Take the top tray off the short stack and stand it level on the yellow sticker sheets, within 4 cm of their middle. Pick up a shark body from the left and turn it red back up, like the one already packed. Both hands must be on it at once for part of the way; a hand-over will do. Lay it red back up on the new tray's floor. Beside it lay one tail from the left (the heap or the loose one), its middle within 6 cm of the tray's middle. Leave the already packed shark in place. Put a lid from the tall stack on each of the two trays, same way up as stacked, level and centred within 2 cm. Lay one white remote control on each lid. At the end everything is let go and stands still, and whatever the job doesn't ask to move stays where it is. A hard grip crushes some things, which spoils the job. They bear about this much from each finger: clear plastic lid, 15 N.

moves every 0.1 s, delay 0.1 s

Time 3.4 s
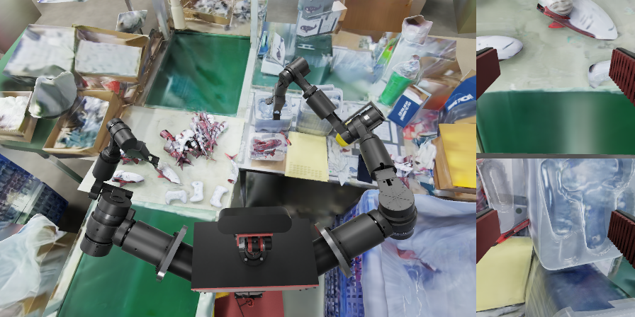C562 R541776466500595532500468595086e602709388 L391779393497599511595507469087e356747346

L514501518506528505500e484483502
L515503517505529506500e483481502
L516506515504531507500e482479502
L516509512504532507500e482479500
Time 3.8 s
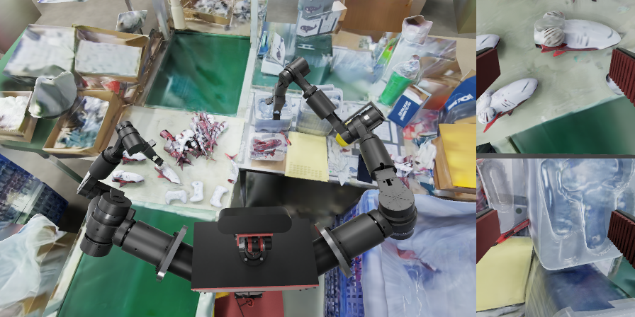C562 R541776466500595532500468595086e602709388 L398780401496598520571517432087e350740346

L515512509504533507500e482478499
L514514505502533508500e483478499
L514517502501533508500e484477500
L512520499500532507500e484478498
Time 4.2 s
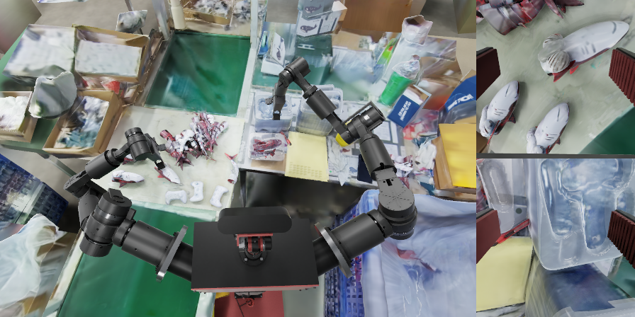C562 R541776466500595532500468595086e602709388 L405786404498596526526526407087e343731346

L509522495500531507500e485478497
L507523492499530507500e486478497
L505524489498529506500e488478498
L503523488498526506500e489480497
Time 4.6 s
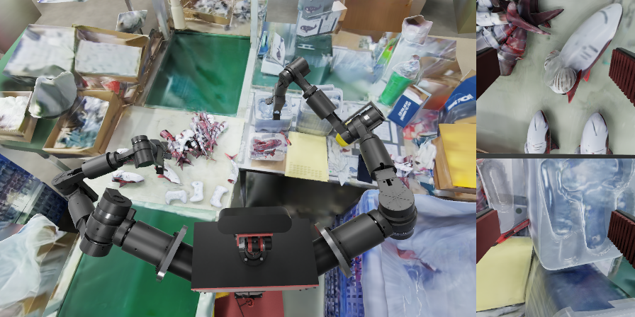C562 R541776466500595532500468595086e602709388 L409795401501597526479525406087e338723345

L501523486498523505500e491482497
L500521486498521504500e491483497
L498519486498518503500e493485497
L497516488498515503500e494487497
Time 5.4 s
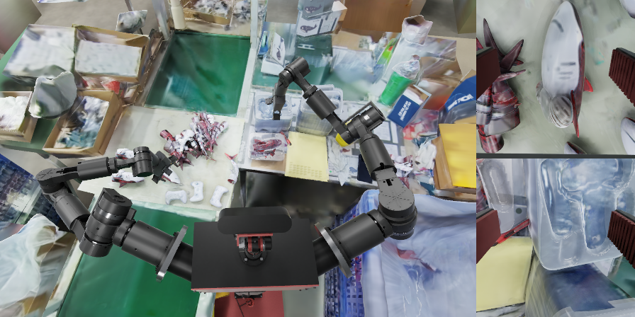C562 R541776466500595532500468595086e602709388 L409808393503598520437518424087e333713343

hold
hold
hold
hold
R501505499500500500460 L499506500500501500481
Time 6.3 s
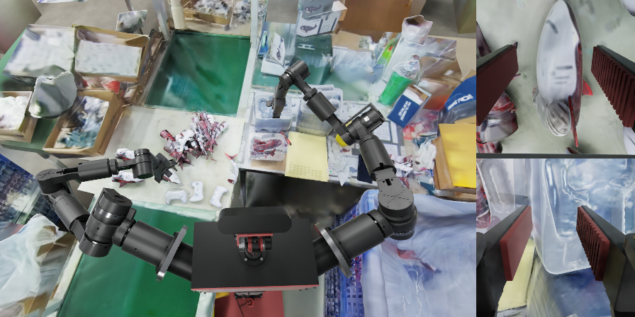C562 R542782466500595532500468595038e603711388 L409812393504598520436518426064e332714342

R501514499 L499512501e502514496
R501513499 L500511501500501500500
R501512499 L500510500
R501511499 L500508500
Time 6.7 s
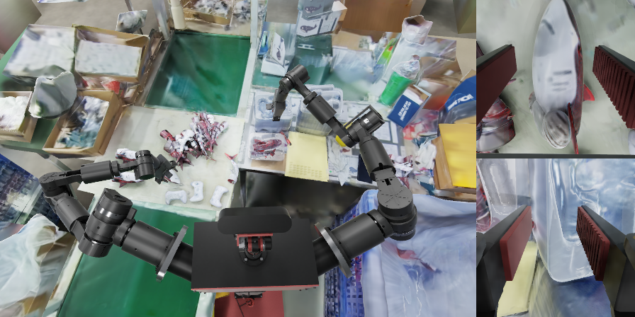C562 R543787466500595531500469595039e604714387 L408816393504598520434518427065e333717341

R501508499 L500506500
R501507500 L500506501
R500508501 L500507501e502511496
R500508501 L500507501e502512495
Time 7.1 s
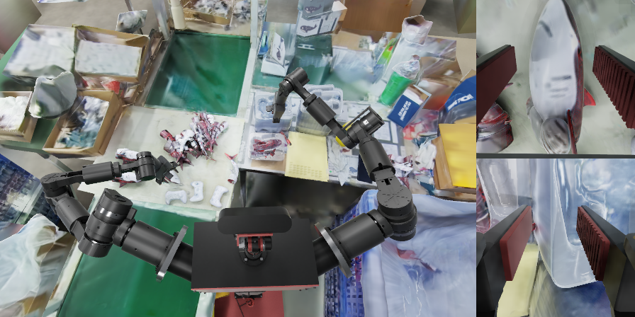C562 R542790466499595532500468595039e604715387 L408819394504598520434518427065e333719340

R500507501 L501507500
R501506501 L501506500
R500505501 L500505500
R500504501 L500504500
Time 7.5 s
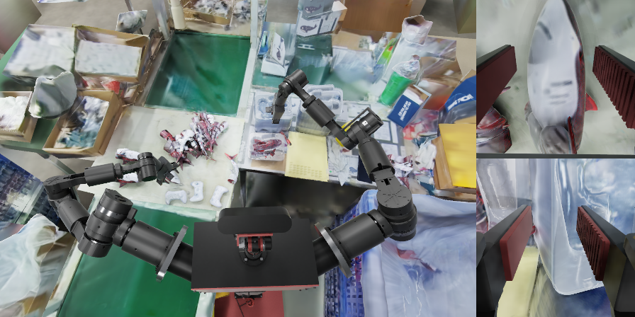C562 R542792466499595532500468595039e604716386 L408821394504598520434518427065e334722340

R500504501 L500503501
R501504501 L500503501e501508496
R500504500 L500503500e501510495
R500503500 L501504499
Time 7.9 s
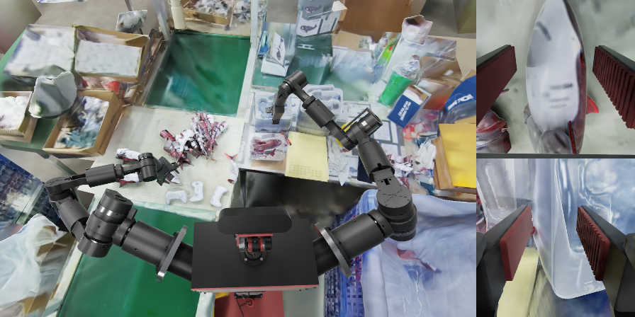C562 R542793467499595532500468595039e604717386 L409823394504598520434518427065e334723339

R500503501 L501503500
R500503501 L500502501
R500503500 L500502501
R500503501 L500503500
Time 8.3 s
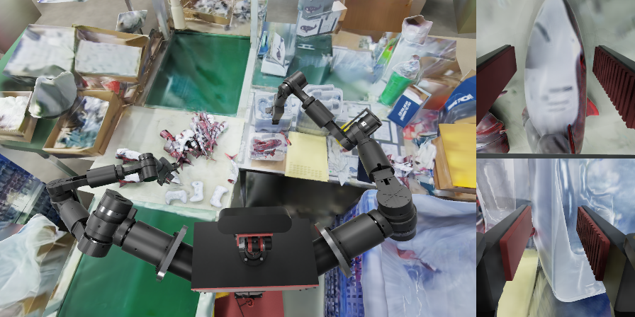C562 R542794467499595532500468595039e603717386 L408823395504598520434517427065e335725338

R500503501 L500503500
R500502500 L500502500e501508496
R500502500 L500502500e502509495
R500503501 L501503500
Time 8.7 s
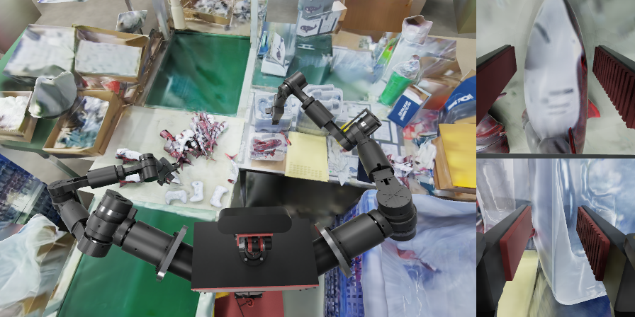C562 R542795467499595532500468595039e603717386 L409824395504598520434518427065e335726338

R500503501 L501503500
R500503501 L500502501
R500502500 L500502500
hold
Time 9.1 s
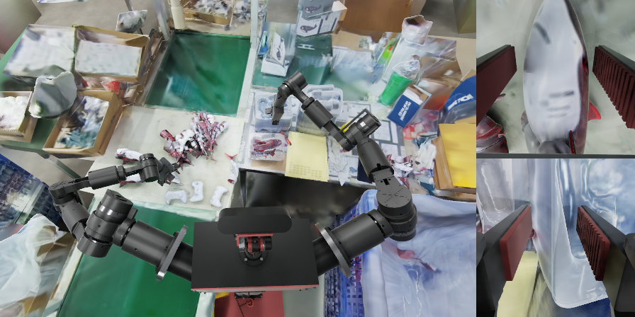C562 R542796467499595532500468595039e603718386 L409825395504598520434518427065e336727337

hold
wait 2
R501500500500500500494 L500500500500501500494
R500500500500500500494 L500500500500501500494
R500500500500500500487 L500500500500500500494
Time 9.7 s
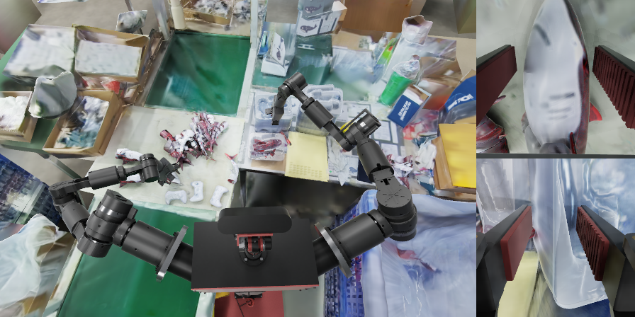C562 R543797467499595532500468595034e603718386 L409825395504598520434518427061e336728337

R500500500500500500487 L500500500500500500487
R500500500500500500487 L500500500500501500487
R500500500500500500487 L500500500500500500487
R500500500500500500489 L499500500500500500487
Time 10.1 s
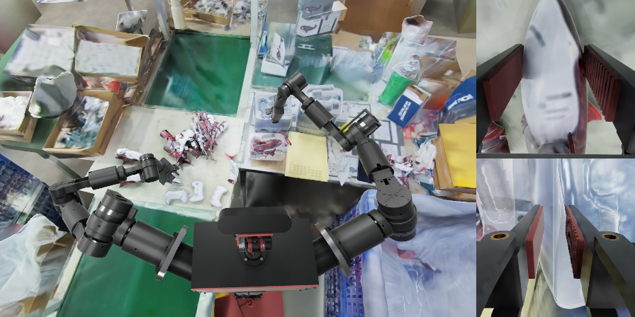C562 R543797467499595532500468595015e603718386 L409825395504598520434518427049e336728337

R500500500500500500491 L500500500500500500494
R500500500500500500495 L500500500500500500494
L500500500500500500494
L500500500500500500504
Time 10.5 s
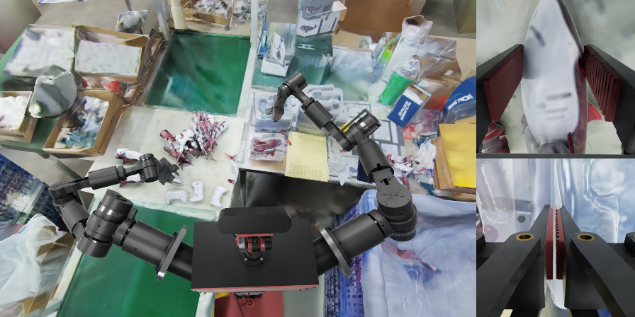C562 R543797467499595532500468595001e603718386 L409825395504598520434518427049e335727337

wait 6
R500493500 L500486500
R500485500 L500473500
R500479500 L505463501499498499500
R499475500 L510458502497496498500
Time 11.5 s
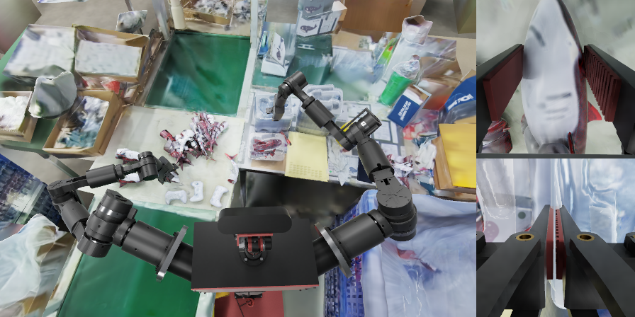C562 R543793467500595531500469595001e603716386 L409817394504598518434517426049e336726340

R500474497 L523463503495492497500
R500475495 L532470503493488496500
R501476487500498500500 L538473502492488495500e533515529
R502476480500497500500 L538473502491488495500e534513528
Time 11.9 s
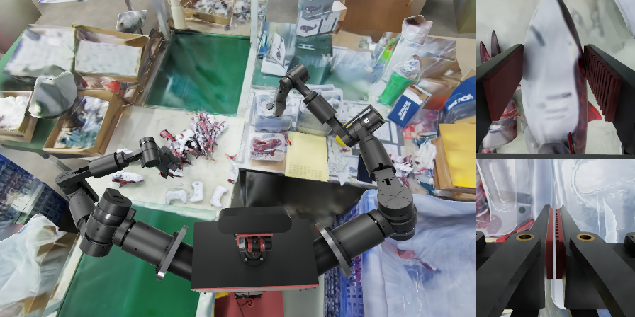C562 R543782464500595531499469595001e606713388 L419804394507599509448511415049e343726349

R504478476500496500500 L537475502492488495500
R504480475500496500500 L534476502493489495500
R503488486 L520486501496495497500
R502496496 L507495501
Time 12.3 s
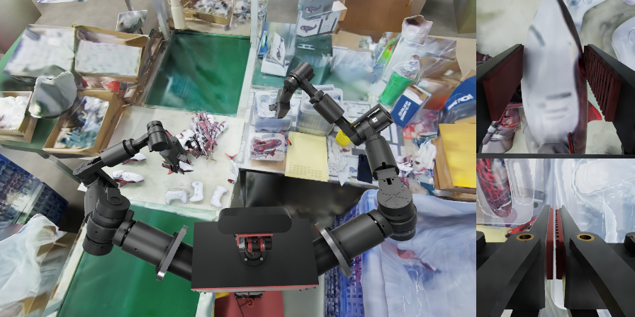C562 R544774455498595532494468595001e611712388 L432795395512599501461506408049e353729357

hold
hold
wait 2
R500499498500500501500e504500500
R501496493500498504500e517499499
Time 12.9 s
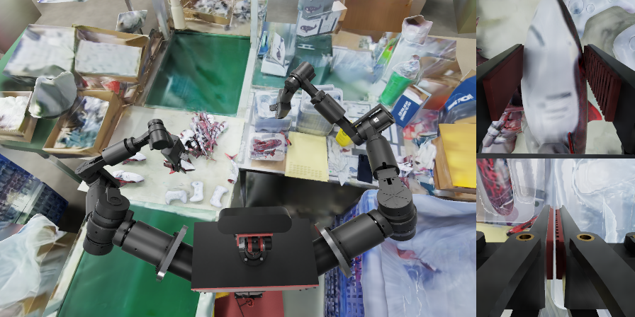C562 R545774455498595531495469595001e615711388 L432795395512599501461506408049e354729358

R504492484500495506500e534497497
R509491472499493507500e548494494
R513493458498492508500e556492490
R517497445496491506500e559489486
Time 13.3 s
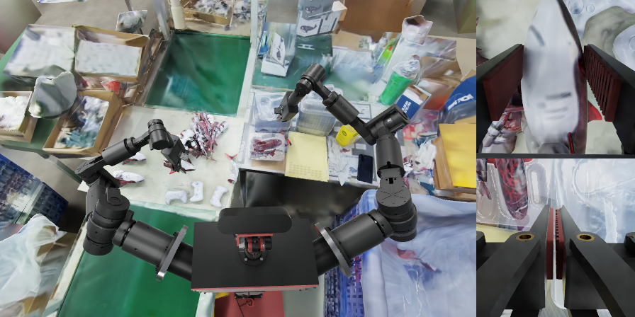C562 R547771443484595529490470595001e629709386 L432795395512599501461506408049e354729358

R520501435494490504500e554485483
R521504432493491502500e548483482
R519505442494493500500e535485485
R514504462496496500500e522490490
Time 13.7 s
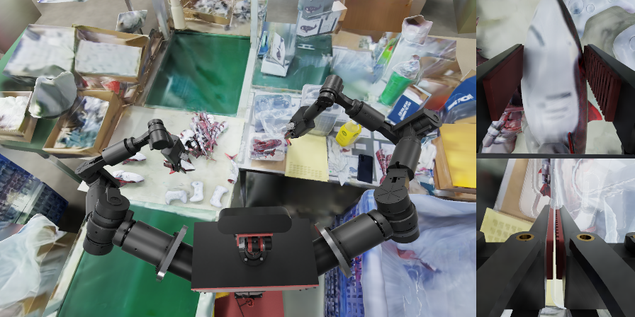C562 R555772418477596518479478595001e648704381 L432795395512599501461506408049e354729358

R507502485e509496496
R502501497
hold
hold
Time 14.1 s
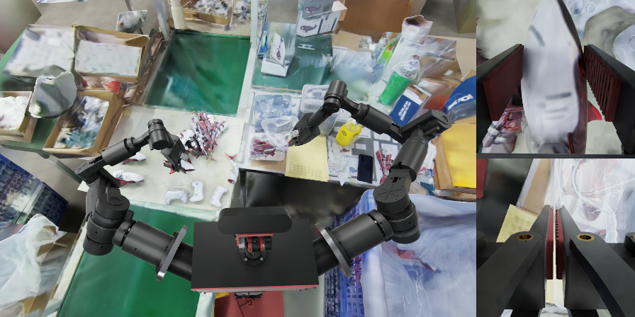C562 R556772413477596516477479595001e652703379 L432795395512599501461506408049e354729358

hold
R505507501500502498500e500501499
R518525502501508495500e504503496
R532546501503514493500e510506492
R545561497504516491500e515508488
R552564491505517490500e516507487
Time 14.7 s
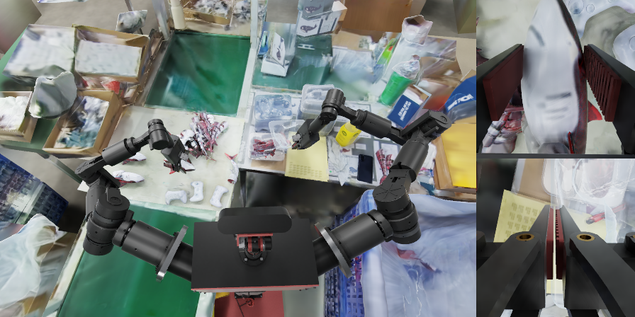C562 R568789415489597523495477597001e655705377 L432795395512599501461506408049e354729358

R552560485505516492500e516506486
R545551482505512494500e515505487
R536539482504509496500e511503489
R521523487502504497500e507502494
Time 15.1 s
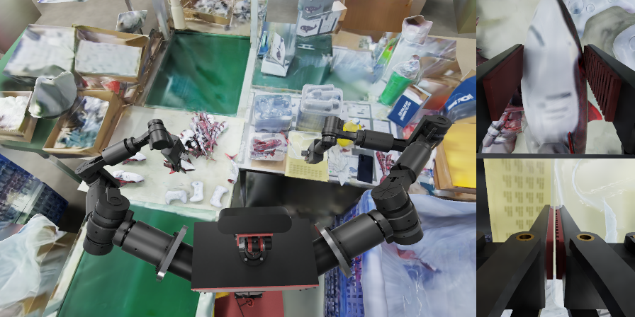C562 R586810409503595531513469594001e661707372 L432795395512599501461506408049e354729358

R509509494e502501498
R502502498
hold
hold
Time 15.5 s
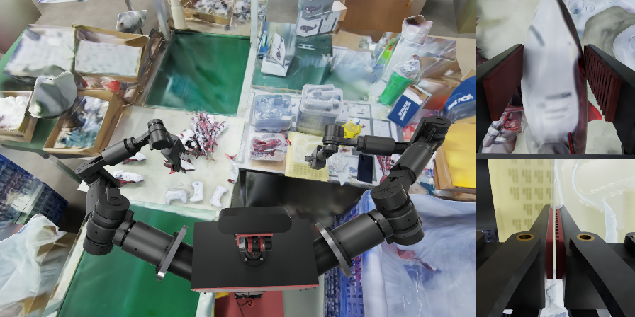C562 R589812407504595531513469594001e662707371 L432795395512599501461506408049e355729359

hold
L504499502499498499500e502501501
L515499506498493496500e507503503
L530497512497487492500e512507505
L544495518495482488500e518510507
L556493523493477485500e524512508
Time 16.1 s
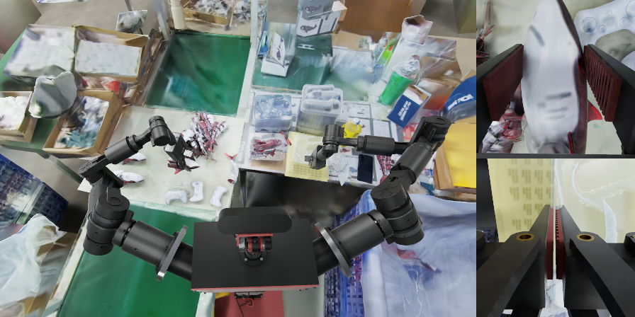C562 R589812407504595531513469594001e662707371 L442795400522597499479504402049e359732360

L567490527489472483500e530514510
L574487529486470481500e536514510
L577484530483469480500e538514509
L580482529479467480500e542513508
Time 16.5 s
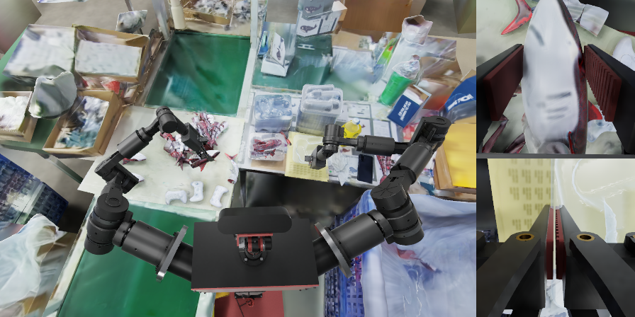C562 R589812407504595531513469594001e662707371 L471790413548587498523485404049e372737364

L579482527476468481500e544512507
L578483526474469481500e545511506
L574485523472471483500e545509504
L569488519470473484500e544507502
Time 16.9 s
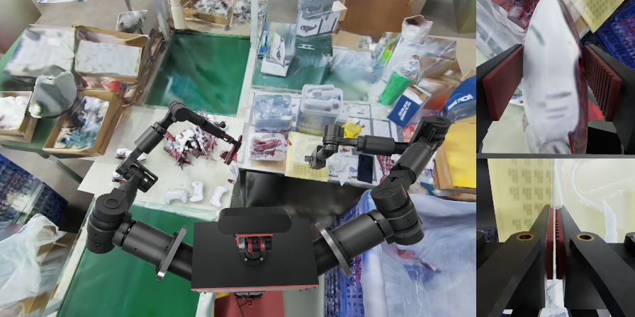C562 R589812407504595531513469594001e662707371 L502783426572570497553443438049e389741367

L564490514471476486500e541505500
L556495509473480489500e537503499
L547499506476484491500e532502498
L538501503479487493500e527501497
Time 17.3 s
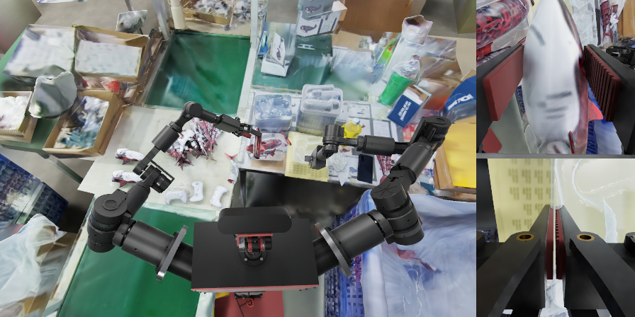C562 R589812407504595531513469594001e662707371 L525781431584554497553417484049e404743367

L528500501485490496500e519501498
L517501500491495498500e511501498
L507500499497498499500e505500499
L502499500
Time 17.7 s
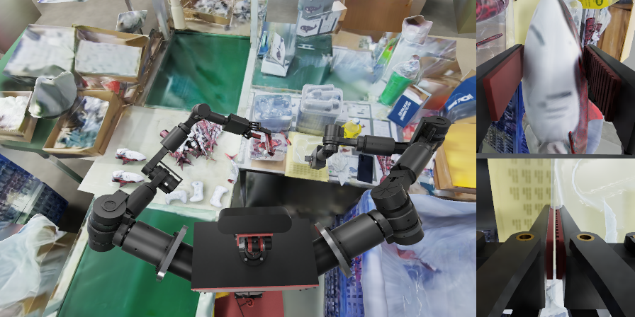C562 R589812407504595531513469594001e662707371 L533782432587550498550413502049e410743367

hold
hold
hold
R500504500
R500507500
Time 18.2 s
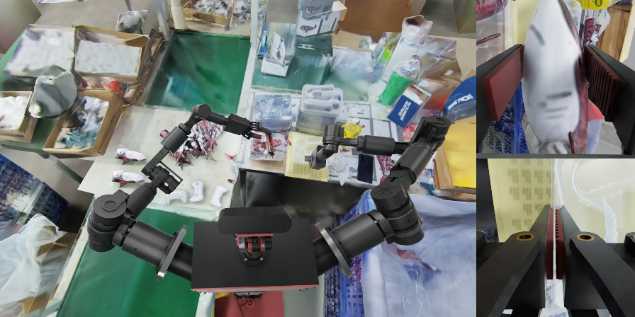C562 R589812408504595531513468594001e662708371 L533781432587550498550413502049e410743367

R500508500
R500507500
R500507499e498494503
R500506499e498492504
